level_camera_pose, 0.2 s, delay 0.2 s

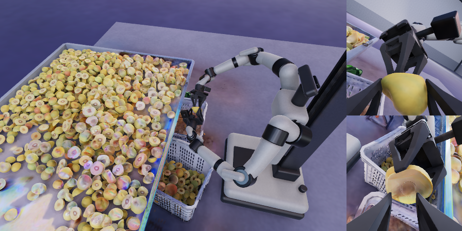R 149 910 907, -15 49 -86, -92 -39 -6, 31. L 138 904 878, 26 -21 94, 81 -48 -33, 56. Camera 1399, 0 74 68, 100 -1 0
R537727477485549414408461494031 L534726469526479594581452467056

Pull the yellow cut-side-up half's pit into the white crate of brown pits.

R537726479485549414408461494032 L534726469526479594581452467054
